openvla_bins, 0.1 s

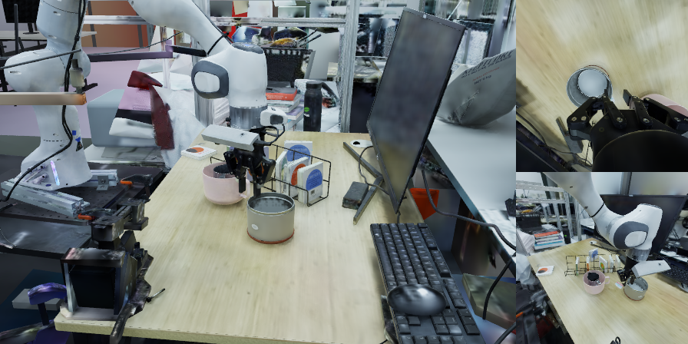R -21 44 1111, 0 92 39, -82 -22 52, 41. Camera 569, 0 -92 -38

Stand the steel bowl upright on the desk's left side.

128 132 130 128 128 128 115
